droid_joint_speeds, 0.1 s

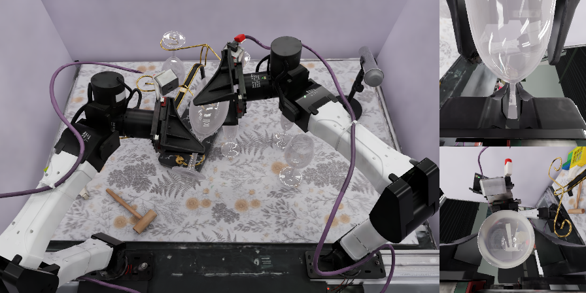R joints 34 88 82 0 -61 74, 228 50 402, -8 99 -7, 20 -5 -98, 91. L joints -23 63 67 -23 69 -59, 147 56 389, -5 -99 -12, -24 -11 96, 11. Camera -190 3 940, 52 2 -85, 0 -100 -2

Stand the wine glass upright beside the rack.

[0.01, 0.01, 0.06, -0.13, 0.01, -0.10, 0.44, 0.00, 0.00, 0.00, 0.00, 0.00, -0.01, 1.00]
